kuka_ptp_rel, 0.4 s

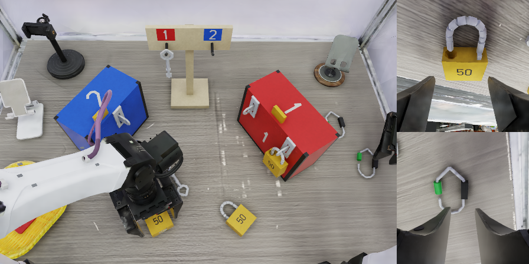R joints -32 104 71 -43 -3 -12, 299 -484 58, 24 -8 -97, -32 -95 -1, 32. L joints -46 98 59 -53 5 -74, 150 81 39, -9 -3 -100, 47 -88 -1, 74. Camera 5 0 720, 48 -2 -88, -1 -100 2

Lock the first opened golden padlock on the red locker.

R: GRIP(32.5)
L: PTP_REL {A1 -0.02, A2 1.15, A3 -1.59, A4 2.80, A5 0.00, A6 -0.02}
L: GRIP(75.1)
